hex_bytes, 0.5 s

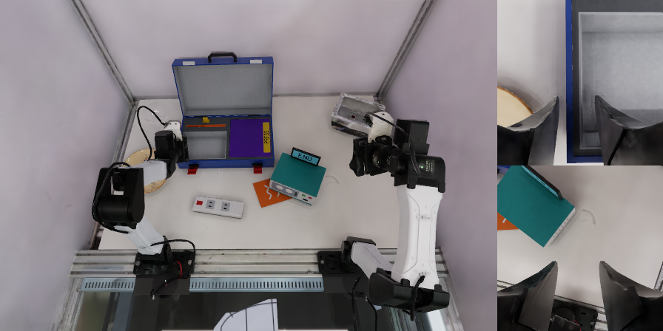R 299 677 400, -19 71 67, 96 1 26, 43. L -297 914 597, -1 60 80, 100 0 1, 36. Camera 962, -2 86 50, 100 3 0

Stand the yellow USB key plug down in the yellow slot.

8008008008008008007AF805801803802802806921
